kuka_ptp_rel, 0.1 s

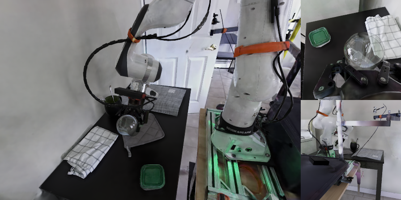R joints -10 10 9 -147 67 140 41, 430 95 89, 7 61 -79, 98 -20 -6, 84. Camera 177 513 572, 27 -78 -56, -95 -31 -3

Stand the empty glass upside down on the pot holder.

PTP_REL {A1 -3.84, A2 4.77, A3 -1.69, A4 1.98, A5 0.13, A6 -6.75, A7 -5.33}
GRIP(44.1)
